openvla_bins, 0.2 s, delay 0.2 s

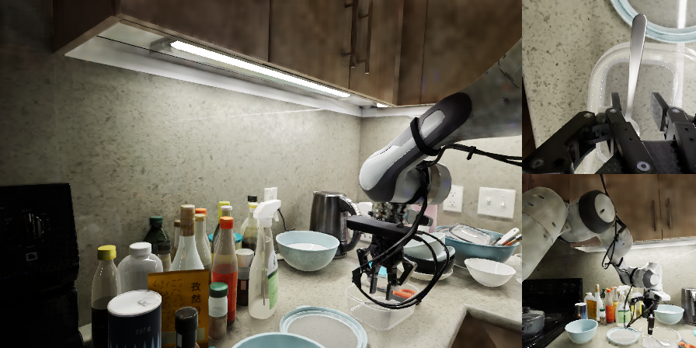R 287 281 727, -12 99 1, -69 -9 72, 35. Camera 409, 3 -100 -9

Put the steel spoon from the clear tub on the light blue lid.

128 131 128 128 128 128 101
